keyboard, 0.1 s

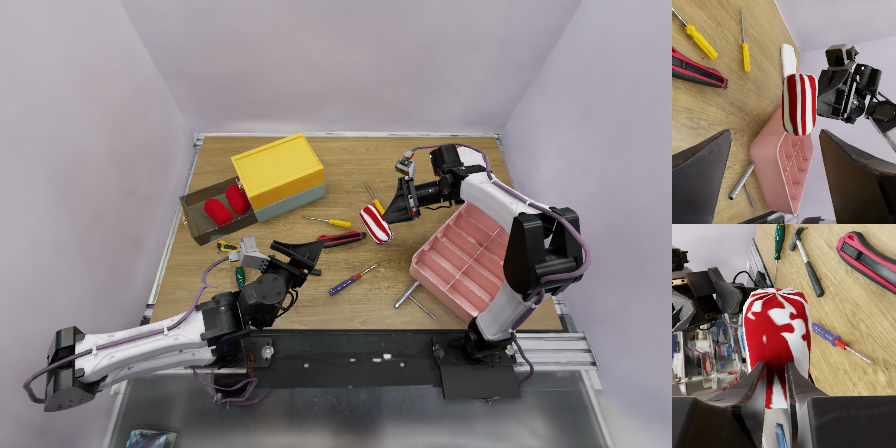R 123 678 407, -94 34 -5, 30 90 31, 14. L -57 657 306, 31 20 93, 37 -93 7, 72. Camera 854, 0 87 50, 100 0 0

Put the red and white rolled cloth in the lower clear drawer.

R> a14 r3 k1 j2 x14 L> x1
